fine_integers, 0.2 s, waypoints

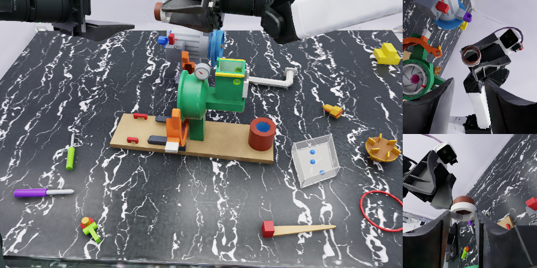R 424 79 230, 19 98 0, 56 -11 -82, 35. L 384 159 247, 67 -63 -40, 44 -9 89, 44. Camera -104 -8 483, 67 5 -74, 6 -100 -2
42430,7905,23012,-15669,-3319,-6306,3522,38416,15877,24655,17228,10081,3729,4427

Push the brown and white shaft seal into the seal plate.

44230,4037,21672,-15837,-2894,-6339,0,41434,15341,22580,17793,11180,3899,4472
